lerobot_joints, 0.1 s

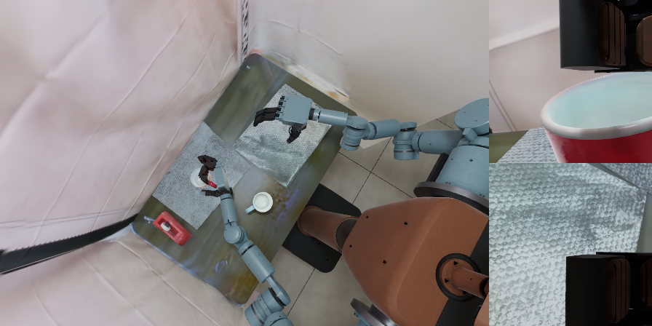R joints 111 -86 47 92 -30 -38 -123, 467 -186 161, -20 29 -94, -96 11 24, 128, tips -77 -48 122, -117 -192 103, -93 -205 98, -14 -82 62, 5 -92 52. L joints -120 -98 -77 37 -91 -26 8, 631 144 75, 67 72 -20, 73 -68 3, 117, tips -78 56 118, -106 188 105, -80 199 102, -12 82 61, 8 92 53. Camera 439 97 1059, 8 -11 -99, -84 -55 0
{"right_j1.pos": 111.1, "right_j2.pos": -86.5, "right_j3.pos": 47.0, "right_j4.pos": 92.3, "right_j5.pos": -29.5, "right_j6.pos": -37.7, "right_j7.pos": -122.7, "right_grip.pos": 88, "right_thumb_x.pos": -77.4, "right_thumb_y.pos": -48.4, "right_thumb_z.pos": 122.0, "right_index_x.pos": -117.2, "right_index_y.pos": -191.6, "right_index_z.pos": 102.8, "right_middle_x.pos": -92.9, "right_middle_y.pos": -205.0, "right_middle_z.pos": 98.0, "right_ring_x.pos": -14.2, "right_ring_y.pos": -81.7, "right_ring_z.pos": 62.0, "right_little_x.pos": 5.4, "right_little_y.pos": -91.9, "right_little_z.pos": 52.3, "left_j1.pos": -119.8, "left_j2.pos": -98.0, "left_j3.pos": -77.3, "left_j4.pos": 36.6, "left_j5.pos": -91.1, "left_j6.pos": -25.9, "left_j7.pos": 7.7, "left_grip.pos": 80, "left_thumb_x.pos": -77.9, "left_thumb_y.pos": 56.4, "left_thumb_z.pos": 117.8, "left_index_x.pos": -105.7, "left_index_y.pos": 188.0, "left_index_z.pos": 104.8, "left_middle_x.pos": -80.2, "left_middle_y.pos": 198.9, "left_middle_z.pos": 101.9, "left_ring_x.pos": -12.1, "left_ring_y.pos": 82.5, "left_ring_z.pos": 61.2, "left_little_x.pos": 8.4, "left_little_y.pos": 91.5, "left_little_z.pos": 52.9}

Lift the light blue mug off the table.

{"right_j1.pos": 111.1, "right_j2.pos": -86.5, "right_j3.pos": 47.0, "right_j4.pos": 92.3, "right_j5.pos": -29.5, "right_j6.pos": -37.7, "right_j7.pos": -122.7, "right_grip.pos": 90, "right_thumb_x.pos": -77.2, "right_thumb_y.pos": -49.1, "right_thumb_z.pos": 121.8, "right_index_x.pos": -116.7, "right_index_y.pos": -190.8, "right_index_z.pos": 103.4, "right_middle_x.pos": -92.7, "right_middle_y.pos": -204.7, "right_middle_z.pos": 98.3, "right_ring_x.pos": -14.2, "right_ring_y.pos": -81.6, "right_ring_z.pos": 61.7, "right_little_x.pos": 5.4, "right_little_y.pos": -92.0, "right_little_z.pos": 52.7, "left_j1.pos": -119.2, "left_j2.pos": -96.7, "left_j3.pos": -74.8, "left_j4.pos": 40.1, "left_j5.pos": -88.3, "left_j6.pos": -25.3, "left_j7.pos": 1.4, "left_grip.pos": 81, "left_thumb_x.pos": -77.7, "left_thumb_y.pos": 56.9, "left_thumb_z.pos": 117.6, "left_index_x.pos": -105.5, "left_index_y.pos": 187.7, "left_index_z.pos": 104.9, "left_middle_x.pos": -80.1, "left_middle_y.pos": 198.6, "left_middle_z.pos": 102.0, "left_ring_x.pos": -12.1, "left_ring_y.pos": 82.4, "left_ring_z.pos": 61.0, "left_little_x.pos": 8.4, "left_little_y.pos": 91.5, "left_little_z.pos": 52.8}
